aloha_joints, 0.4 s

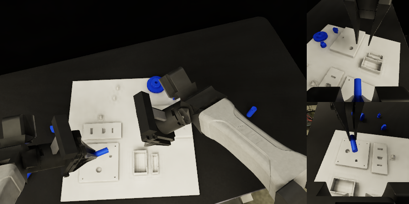R joints 15 107 81 -42 -46 -60, 365 -52 96, 7 76 -65, 100 -9 -1, 32. L joints -5 105 76 -44 55 69, 364 100 95, 9 -83 -55, -99 -12 2, 12. Camera 146 -5 777, 42 -12 -90, -29 -96 0
[-0.088, 1.837, 1.332, -0.773, 0.961, 1.196, 0.16, 0.268, 1.859, 1.409, -0.733, -0.799, -1.040, 0.43]

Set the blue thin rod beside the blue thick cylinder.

[0.291, 1.788, 1.233, -0.708, 1.020, 1.213, 0.00, 0.210, 1.634, 1.035, -0.137, -0.493, -0.439, 0.43]
